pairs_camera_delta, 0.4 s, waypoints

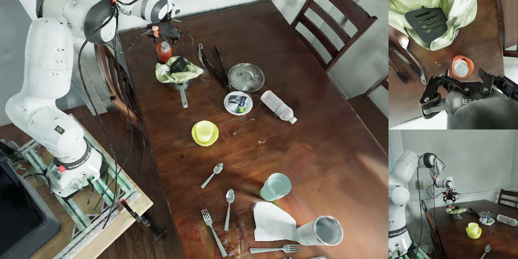R -150 -431 1296, -5 44 89, -100 -10 -1, 88. Camera 1066, 2 -46 -89

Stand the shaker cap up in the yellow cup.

position x=+2 y=+6 z=+8 rotation rx=-1.0 ry=+2.0 rz=-0.6 grip=+1
